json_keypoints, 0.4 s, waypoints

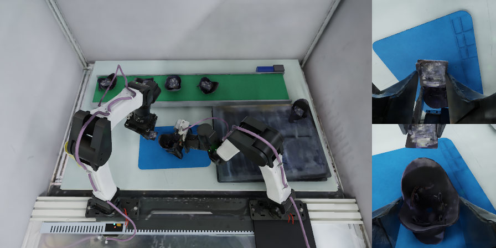R 273 94 30, 29 93 -25, 96 -29 1, 76. L 290 187 82, -1 22 -98, 95 -31 -8, 39. Camera -173 9 950, 50 2 -86, 1 -100 -2
{"right": {"points": [238.6, -17.4, 59.8, 227.1, 107.7, 29.7, 318.6, 79.8, 30.8]}, "left": {"points": [290.8, 160.7, 199.0, 317.4, 177.7, 79.6, 261.8, 195.7, 84.2]}}

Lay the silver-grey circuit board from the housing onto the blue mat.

{"right": {"points": [238.0, -18.5, 58.5, 232.5, 104.1, 26.8, 310.9, 80.3, 26.9]}, "left": {"points": [293.5, 162.0, 169.6, 318.1, 186.4, 52.2, 272.8, 201.4, 55.6]}}
